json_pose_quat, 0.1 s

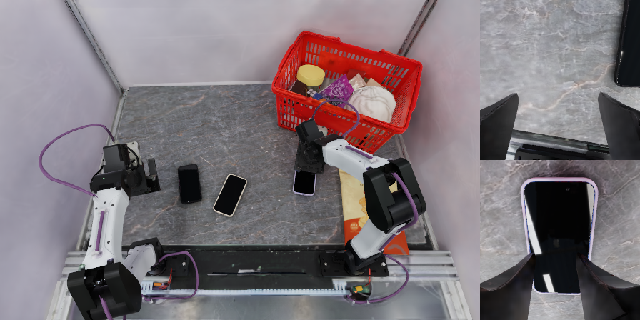R 318 -189 47, 39 -6 -92, -20 -98 -2, 42. L 215 353 126, 49 11 -87, 21 -98 0, 81. Camera -155 11 968, 49 3 -87, 1 -100 -3
{"right": {"position": [0.318, -0.189, 0.047], "rotation": [0.010, 0.975, -0.100, 0.199], "gripper": 0.042}, "left": {"position": [0.215, 0.353, 0.126], "rotation": [0.028, -0.961, -0.102, -0.257], "gripper": 0.081}}

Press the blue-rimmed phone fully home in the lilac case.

{"right": {"position": [0.310, -0.192, 0.022], "rotation": [0.031, 0.981, -0.096, 0.163]}, "left": {"gripper": 0.082}}
